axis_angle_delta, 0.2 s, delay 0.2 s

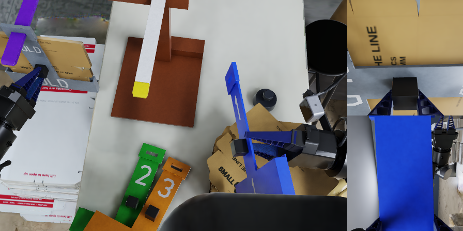R 308 -90 286, 20 98 7, -1 7 -100, 54. L 509 378 139, 93 -36 -4, 5 0 100, 26. Camera 121 38 891, 36 1 -93, 3 -100 0

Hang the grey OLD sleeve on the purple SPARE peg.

right position: 0.0 0.0 0.0; gripper: 3.5
left position: 0.2 0.0 0.0; rotation: 0.82 0.58 0.05 0.2; gripper: 1.3
